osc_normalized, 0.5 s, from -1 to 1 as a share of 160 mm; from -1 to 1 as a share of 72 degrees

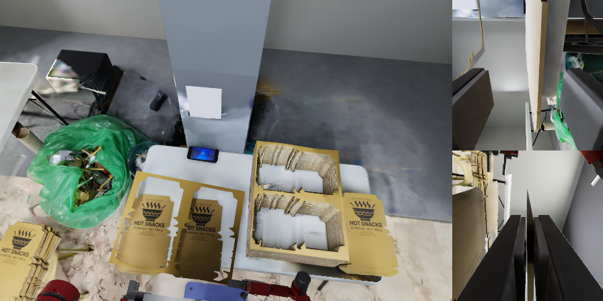R 170 -69 113, 3 99 10, -14 -9 99, 5. L 129 350 19, 100 0 -5, -5 0 -100, 46. Camera 77 -28 1398, 49 3 -87, 10 -99 2

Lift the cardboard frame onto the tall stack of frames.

[-0.143, -0.077, 0.377, 0.058, -0.073, 0.021, 1.00, 0.000, 0.000, 0.000, 0.000, 0.000, 0.000, -0.18]
